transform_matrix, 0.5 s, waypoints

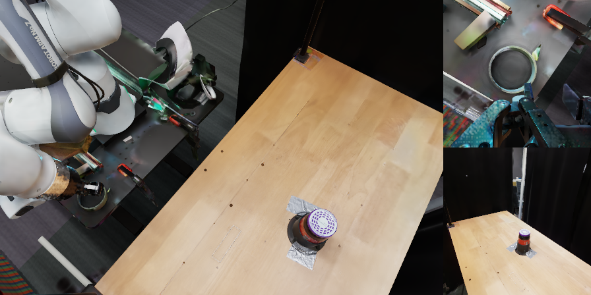R 186 -197 105, -10 14 -98, 81 58 0, 40. Camera 591 -141 795, -30 34 -89, 75 67 0
matrix: -0.571 0.815 -0.099 0.186 0.802 0.580 0.144 -0.197 0.174 0.003 -0.985 0.105; gripper: 0.040

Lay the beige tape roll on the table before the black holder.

matrix: -0.547 0.824 -0.148 0.178 0.825 0.561 0.072 -0.187 0.143 -0.083 -0.986 0.003; gripper: 0.041
